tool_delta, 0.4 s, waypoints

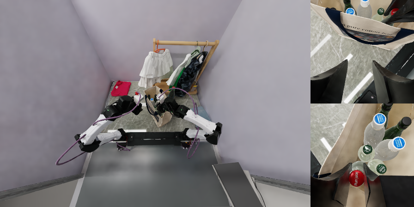R 41 719 381, -67 55 50, 60 0 80, 25. L -113 651 348, 58 57 57, 70 0 -72, 50. Camera 957, 2 86 51, 100 -2 0

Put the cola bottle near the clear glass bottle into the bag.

R492500496499497499518 L500500500500500500499
